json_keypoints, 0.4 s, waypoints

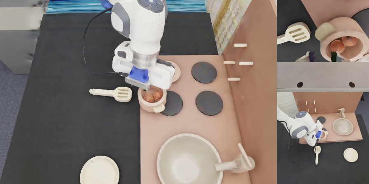R 571 88 115, 34 -10 -93, 42 90 6, 33. Camera 912 88 749, -45 -1 -89, 1 100 -1
{"arm": {"points": [529.9, 99.8, 227.5, 559.4, 63.5, 113.8, 582.0, 111.6, 116.8]}}

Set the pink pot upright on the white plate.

{"arm": {"points": [530.3, 100.1, 202.9, 560.6, 63.6, 89.4, 583.6, 112.5, 92.7]}}
